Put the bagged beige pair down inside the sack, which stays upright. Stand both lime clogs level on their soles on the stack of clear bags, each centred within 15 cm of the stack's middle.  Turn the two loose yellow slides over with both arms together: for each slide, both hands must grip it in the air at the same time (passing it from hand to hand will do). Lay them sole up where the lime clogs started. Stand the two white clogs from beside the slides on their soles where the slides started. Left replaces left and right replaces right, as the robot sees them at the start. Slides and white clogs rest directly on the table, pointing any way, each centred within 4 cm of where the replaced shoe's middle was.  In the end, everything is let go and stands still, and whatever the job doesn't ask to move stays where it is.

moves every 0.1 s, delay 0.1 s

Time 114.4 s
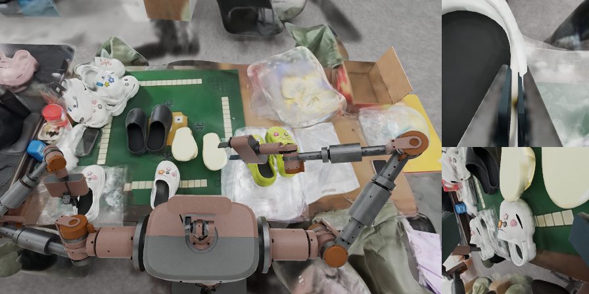C561 R507745379428563529559577476077e634665340 L355783331499592462401494488003e306741303

L572500512501500499497
L571499511501500499497
L570499510500500499497
L560507508
L550514505500501499498
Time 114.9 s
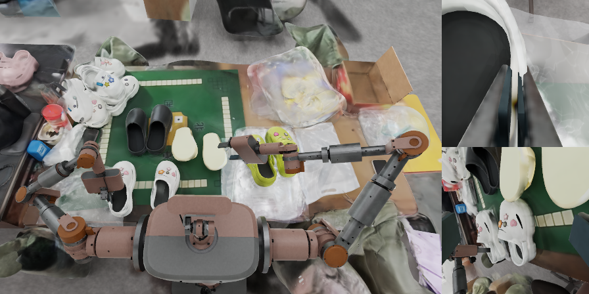C561 R507745379428563529559577476077e634665340 L390784336501592462401495485003e320750332

L534519502
L522521500e518521509
L510517500e511519501
L504512499
L501506500500500500525
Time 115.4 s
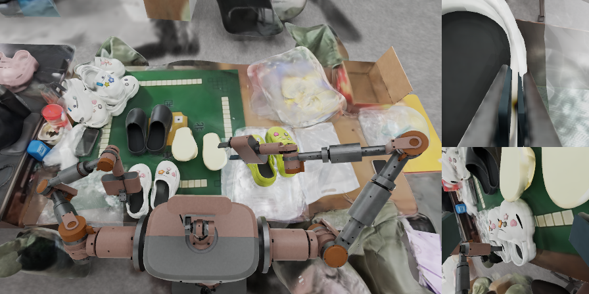C561 R507745379428563529559577476077e634665340 L400793336501592462401495485003e329756340

L500502500500500500525
L500500500500500500512
hold
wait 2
L500489504
L500478507
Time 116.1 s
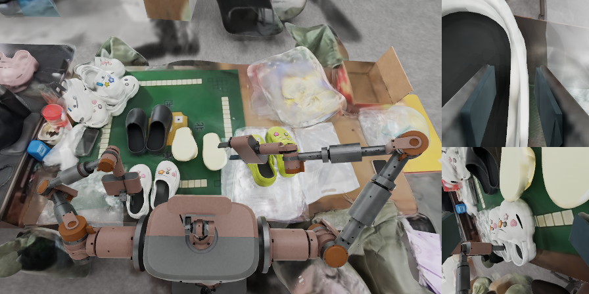C561 R507745379428563529559577476077e634665340 L400792336501592461401495486027e329755341

L497462508501500500505
L494450507501500500505
L490441498
L486438489
L501444500501504498519
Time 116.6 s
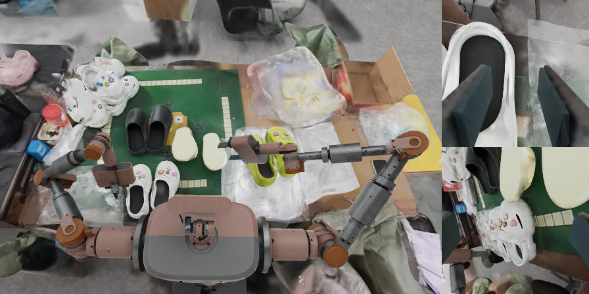C561 R507745379428563529559577476077e634665340 L396767336500592461401494486032e332743350

L517452515501507497519
L529465524500508497523
L534476528500508497518
L529485523501507498514
L521489517501505499509
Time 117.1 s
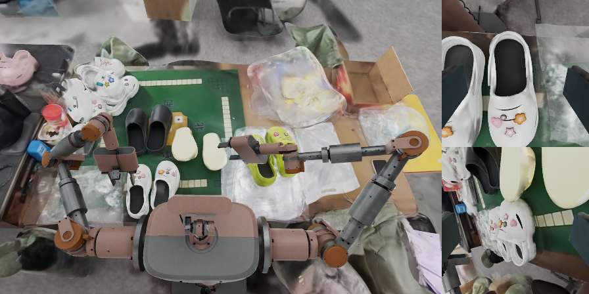C561 R507745379428563529559577476077e634665340 L409751347501593462400500498075e342730361

L511495509
L504499503
hold
hold
hold
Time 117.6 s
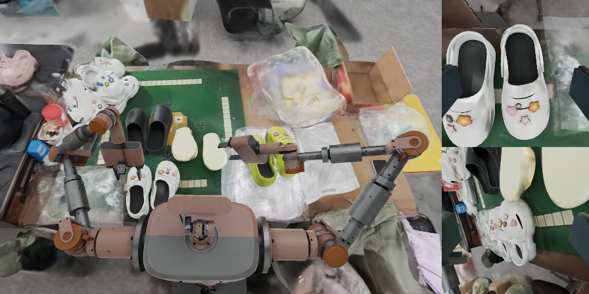C561 R507745379428563529559577476077e634665340 L411749349500593462400500500077e348729364

hold
hold
hold
hold
hold
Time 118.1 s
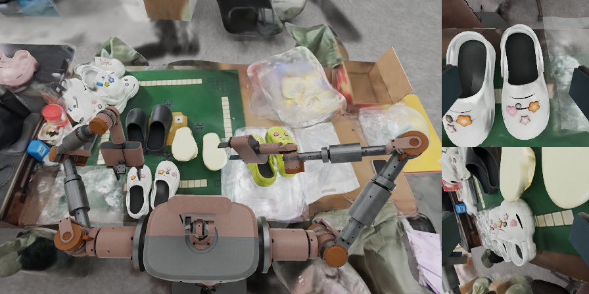C561 R507745379428563529559577476077e634665340 L411749349500593462400500500077e348729364

hold
hold
hold
hold
hold
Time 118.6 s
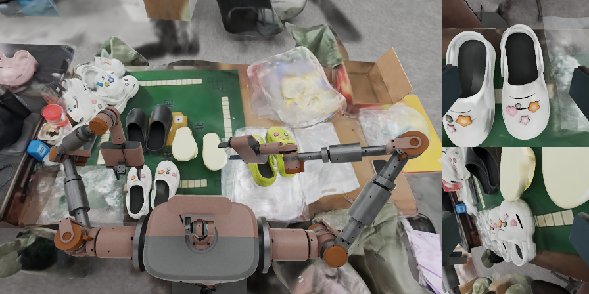C561 R507745379428563529559577476077e634665340 L411749349500593462400500500077e348729364

done
